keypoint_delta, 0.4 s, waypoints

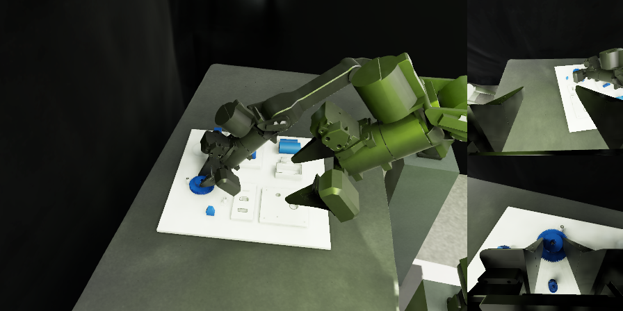R -70 654 685, -71 70 -10, -14 0 99, 29. L 97 406 429, -76 63 16, 21 -1 98, 86. Camera 693, 0 65 76, 100 0 0

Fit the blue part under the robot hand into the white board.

R500510501499500506501500491 L500500500501500505499500496
